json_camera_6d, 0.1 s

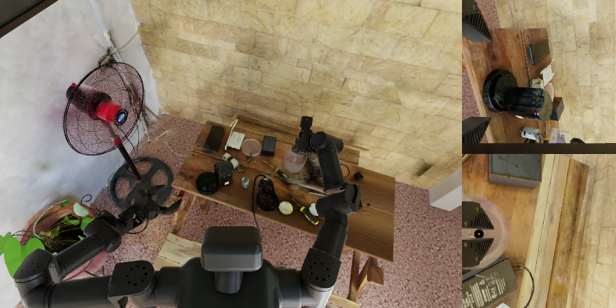R 346 -17 1369, 7 15 99, 98 15 -9, 11. L -257 176 1207, 57 -34 74, 77 54 -35, 99. Camera 1244, 1 -55 -83
{"right": {"position": [0.346, -0.017, 1.369], "rotation": [0.166, -0.977, 0.137, 0.984, 0.154, -0.092], "gripper": 0.011}, "left": {"position": [-0.257, 0.176, 1.207], "rotation": [0.280, -0.771, -0.572, 0.769, 0.537, -0.347], "gripper": 0.099}}

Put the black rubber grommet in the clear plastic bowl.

{"right": {"position": [0.345, -0.021, 1.374], "rotation": [0.166, -0.977, 0.134, 0.983, 0.154, -0.095], "gripper": 0.000}, "left": {"position": [-0.256, 0.176, 1.207], "rotation": [0.279, -0.771, -0.572, 0.769, 0.536, -0.348], "gripper": 0.098}}
